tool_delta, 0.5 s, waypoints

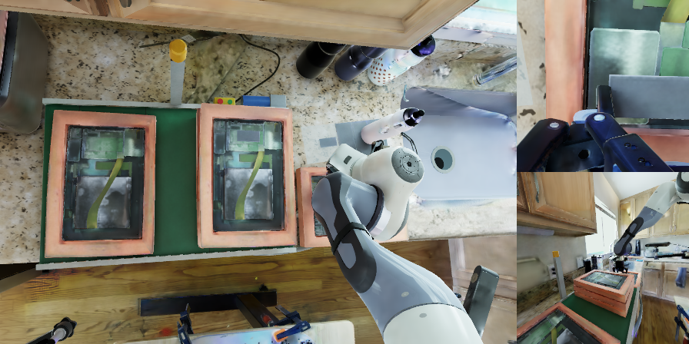R 413 873 81, 1 100 -4, 8 -4 -100, 53. Camera 934, 24 96 13, 97 -24 0

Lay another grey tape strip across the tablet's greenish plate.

R502544501505499504460
